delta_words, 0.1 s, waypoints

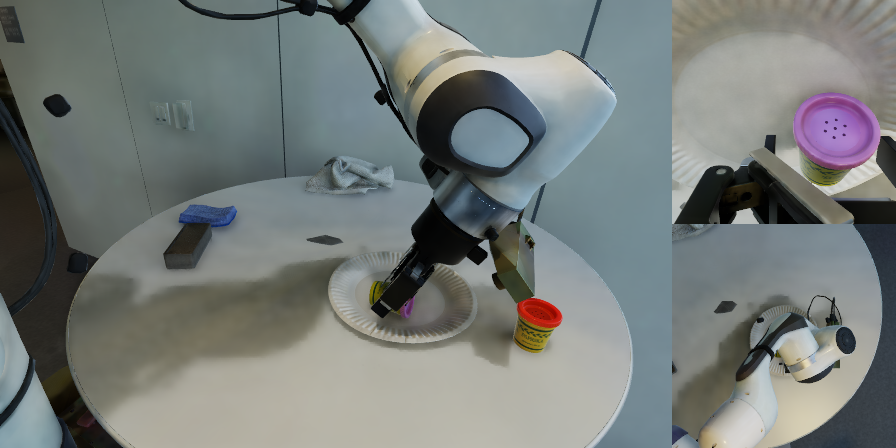R 85 313 412, -41 89 22, -47 0 -89, 75. Camera 339, 1 43 90, 100 -2 0

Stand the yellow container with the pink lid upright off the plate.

R left 1 up 1 away 1 tipnear 1 close 54
